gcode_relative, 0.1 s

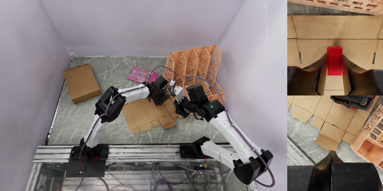R 186 -173 172, 41 48 -77, 77 -64 0, 0. L 319 -109 40, 22 -53 -82, -92 -38 0, 28. Camera -186 43 943, 52 -4 -85, -1 -100 4

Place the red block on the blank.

T2 G91 G1 X0.2 Y0.0 Z-0.5 A0.0 B0.0 C0.0 S0.0
